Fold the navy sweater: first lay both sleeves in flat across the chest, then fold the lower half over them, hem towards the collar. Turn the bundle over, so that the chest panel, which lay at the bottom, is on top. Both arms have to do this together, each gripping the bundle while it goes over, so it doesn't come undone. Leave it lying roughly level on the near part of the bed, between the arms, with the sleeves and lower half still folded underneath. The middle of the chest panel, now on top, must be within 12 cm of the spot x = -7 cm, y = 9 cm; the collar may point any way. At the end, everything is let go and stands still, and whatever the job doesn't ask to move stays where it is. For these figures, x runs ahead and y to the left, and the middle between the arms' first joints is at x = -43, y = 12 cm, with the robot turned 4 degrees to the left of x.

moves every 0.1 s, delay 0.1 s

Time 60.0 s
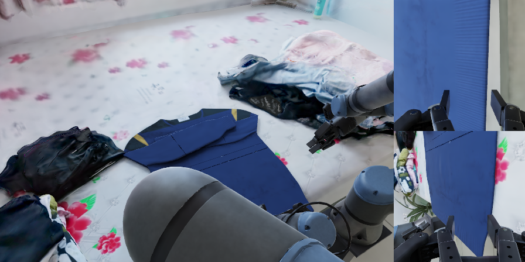C541 R601688441421551466547586520043 L540701367479583552532556424052

L507513498515500507500
L506514499516499507500
L505511501513500506500
L503511501514500506500
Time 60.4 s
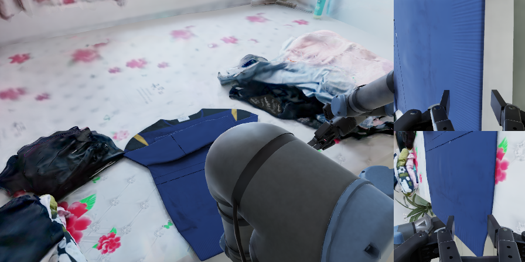C541 R601688441421551466547586520043 L542706367472569567527572436052

L503510502516500507500
L501514504515499506500
L499513507510499504500
L497512509506500503500
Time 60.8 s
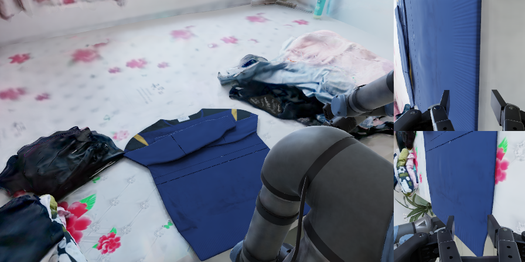C541 R601688441421551466547586520043 L543710368467554578521584451052

L496509510503500502500
L495506510
L495505510
L496505509
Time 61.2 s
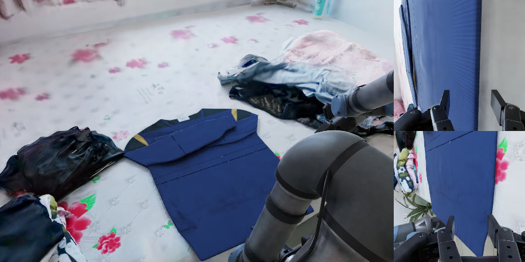C541 R601688441421551466547586520043 L542713371466550580520586454052

L496504509
L497504508
L497504506
L498504505
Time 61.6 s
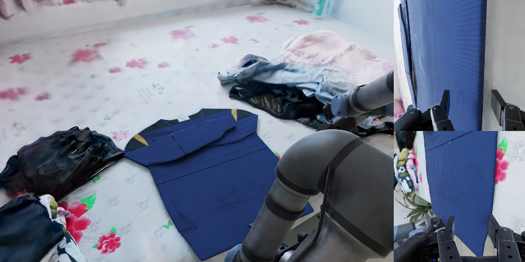C541 R601688441421551466547586520043 L540714374466550580520586454052

L498503504
L499502503
L500501501500500500460
L500501501500500500460
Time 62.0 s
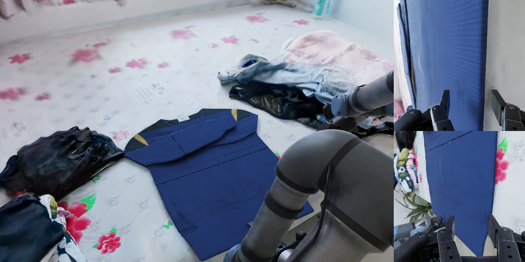C541 R601688441421551466547586520043 L540715375466550580520586454051

L500501500500500500460
L500501500500500500465
L500500500500500500478
L500500500500500500478
